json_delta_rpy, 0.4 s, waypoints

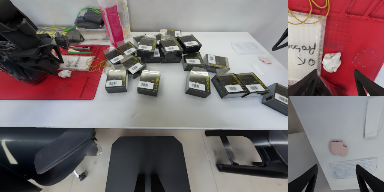R 571 -557 66, 17 -2 -99, 14 99 1, 64. L 484 351 54, 2 -2 -100, -99 -11 -2, 64. Base. Camera 220 24 299, 49 0 -87, 0 -100 0

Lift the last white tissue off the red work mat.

{"right": {"position": {"x": -1.1, "y": 0.7, "z": 11.0}, "rotation": {"roll": 0.2, "pitch": 0.3, "yaw": 0.0}, "grip": 0.65}, "left": {"position": {"x": 1.5, "y": 3.8, "z": -2.5}, "rotation": {"roll": -0.3, "pitch": -0.1, "yaw": 0.0}, "grip": 0.65}, "base": {"forward": -0.1, "left": 0.0, "turn_left": 0.0}}
